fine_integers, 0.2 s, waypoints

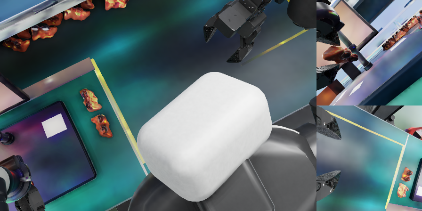R 290 -206 193, -13 40 -91, 95 30 0, 68. L 218 410 111, 99 8 -9, -12 69 -71, 38. Camera 95 66 1165, 14 -7 -99, -46 -89 0
29044,-20588,19285,-16381,-22339,-3611,6752,21770,40956,11112,-7131,15318,-5435,3847

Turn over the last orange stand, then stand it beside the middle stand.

29064,-20566,19285,-16366,-22347,-3638,6830,21823,40276,11225,-3489,15981,-1986,0
